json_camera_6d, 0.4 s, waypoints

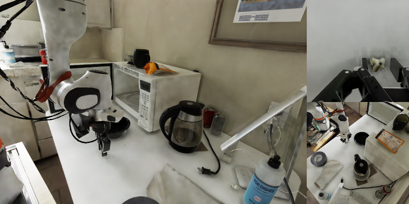R -219 211 652, -8 92 39, -56 -36 74, 42. Camera 483, 7 -92 -39
{"arm": {"position": [-0.219, 0.211, 0.652], "rotation": [-0.822, 0.159, -0.547, -0.565, -0.360, 0.743], "gripper": 0.042}}

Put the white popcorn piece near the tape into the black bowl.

{"arm": {"position": [-0.216, 0.216, 0.657], "rotation": [-0.819, 0.154, -0.553, -0.568, -0.355, 0.742], "gripper": 0.019}}
